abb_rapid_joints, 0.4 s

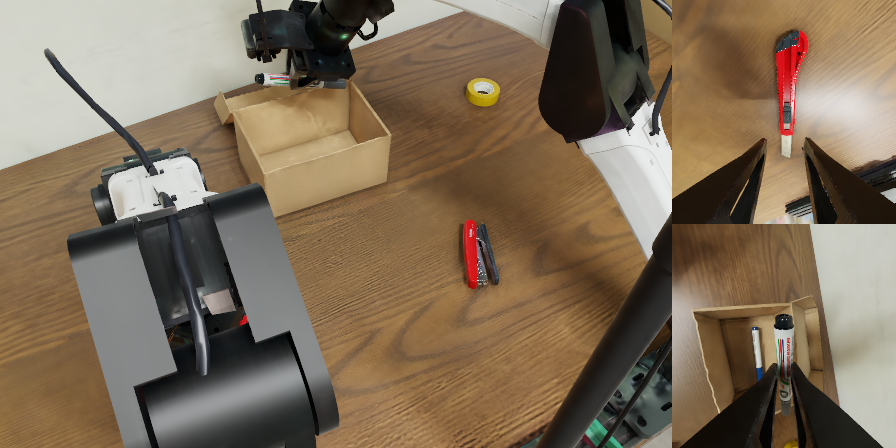R joints 19 135 133 -57 -6 -60, 541 -42 173, 43 27 -86, 90 -23 38, 14. L joints -8 95 62 -57 0 39, 276 217 79, -2 1 -100, -71 -70 1, 40. Camera -93 260 694, 56 -32 -76, -50 -87 0
T_ROB_R: MoveAbsJ [19.2,135.1,133.3,-57.3,-6.4,-60.1], vmax, fine, tool0;
T_ROB_R: g_MoveTo 14.1;
T_ROB_L: MoveAbsJ [-8.2,95.1,61.9,-56.9,0.5,38.5], vmax, fine, tool0;
T_ROB_L: g_MoveTo 39.9;

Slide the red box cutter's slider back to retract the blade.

T_ROB_R: MoveAbsJ [18.5,138.6,135.7,-55.6,-4.1,-66.5], vmax, fine, tool0;
T_ROB_R: g_MoveTo 0.0;
T_ROB_L: g_MoveTo 40.4;
